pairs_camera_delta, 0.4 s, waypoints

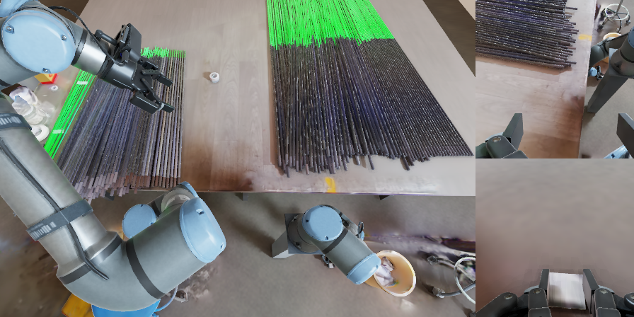R 665 761 1587, 12 99 11, -99 12 -5, 34. L -175 -164 594, 65 25 72, 17 87 -46, 87. Camera 1789, -2 -46 -89

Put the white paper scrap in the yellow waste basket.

R: position x=-2 y=-2 z=-5 rotation rx=+0.0 ry=+0.0 rz=+0.1 grip=+14 | L: position x=+0 y=+0 z=+0 rotation rx=+0.0 ry=+0.0 rz=+0.1 grip=+1
